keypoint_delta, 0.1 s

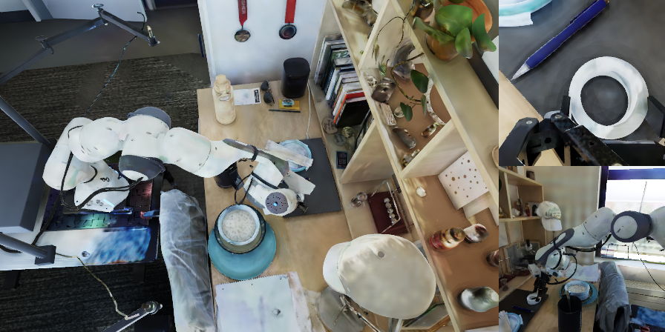R 177 1230 480, 29 88 39, 81 -1 -58, 73. Camera 1273, 0 89 46, 100 0 0

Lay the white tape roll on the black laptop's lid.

R500501497534497482470498528
